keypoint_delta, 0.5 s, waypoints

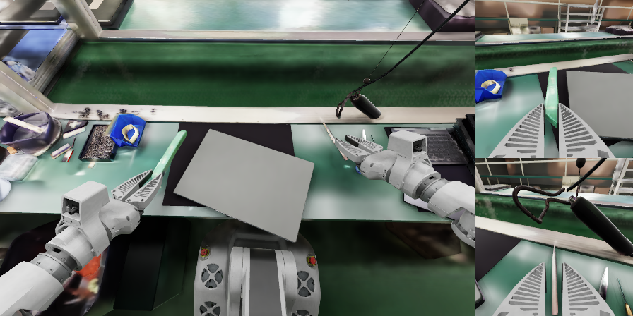R 329 510 324, -27 52 81, 95 0 32, 29. L -232 472 191, 25 53 81, 96 -1 -29, 23. Base. Camera 554, -1 89 46, 100 1 0

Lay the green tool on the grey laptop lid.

R500500500496500498504500501 L583515505506498495534498493 B500500500
